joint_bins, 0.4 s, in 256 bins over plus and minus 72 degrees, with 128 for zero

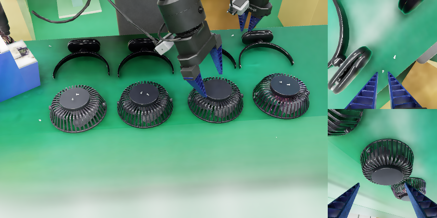R joints -68 -12 64 -75 -47 63 108, 406 146 78, 23 31 -92, -83 56 -2, 94. L joints 32 56 -9 -137 38 72 105, 112 313 17, 7 -9 -99, -73 -68 1, 22. Camera 972 -6 624, -67 4 -75, 7 100 -1

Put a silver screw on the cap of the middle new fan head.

118 112 127 118 114 148 124 231 128 128 128 129 128 128 128 44
